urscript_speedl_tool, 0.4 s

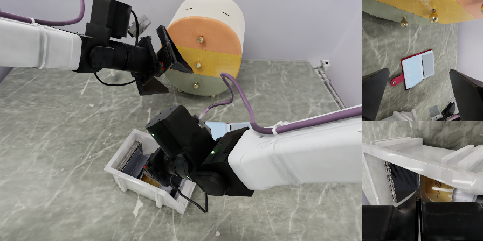R -61 455 257, -43 72 54, 70 65 -30, 1. L -6 358 458, 72 49 49, 62 -77 -14, 91. Camera 501, 2 75 66, 100 -3 0

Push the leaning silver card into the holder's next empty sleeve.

speedl(in_tool([0.048, -0.039, -0.120, 0.10, 0.02, 0.05]), a=5) # right
rq_move(255) # right
speedl(in_tool([0.000, 0.000, 0.000, 0.00, 0.00, 0.00]), a=5) # left
rq_move(1) # left
